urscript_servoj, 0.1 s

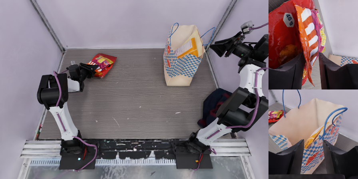R joints -35 98 84 6 -75 -4, 442 -411 331, 76 65 -3, 65 -76 -7, 40. L joints 6 120 54 46 19 -69, 519 270 61, 92 -23 -33, 25 -31 92, 27. Camera -115 -6 855, 50 1 -87, -1 -100 -1
servoj([-0.6114, 1.7134, 1.4707, 0.0964, -1.3095, -0.0659]) # right
rq_move(140) # right
servoj([0.0999, 2.0901, 0.9399, 0.8000, 0.3304, -1.2025]) # left
rq_move(176) # left

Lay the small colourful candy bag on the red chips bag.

servoj([0.1007, 2.0896, 0.9340, 0.7973, 0.3301, -1.2013]) # left
rq_move(172) # left
